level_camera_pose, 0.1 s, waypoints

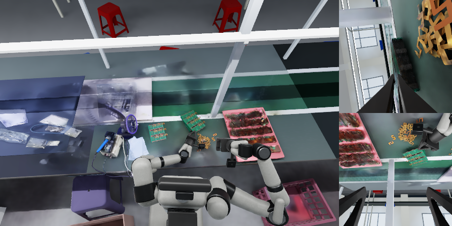R 301 921 379, 1 84 54, -100 1 2, 89. L 174 1218 582, 41 21 89, -15 98 -16, 5. Camera 1259, -1 85 53, 100 1 0
R575730345501584554400501502089 L543804395541521589485598484005

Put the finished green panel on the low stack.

L543801395541516590486598489000
